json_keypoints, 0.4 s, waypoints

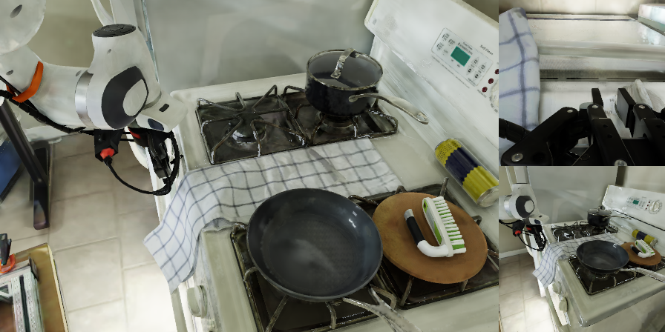R 400 271 -39, 10 -2 -99, 20 98 0, 23. Camera 273 -395 603, 32 65 -69, 90 -44 0
{"arm": {"points": [387.8, 273.0, 80.2, 395.6, 249.8, -39.2, 404.0, 291.6, -39.2]}}

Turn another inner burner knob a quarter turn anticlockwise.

{"arm": {"points": [386.1, 272.2, 82.6, 393.6, 248.5, -36.7, 401.9, 289.9, -36.9]}}
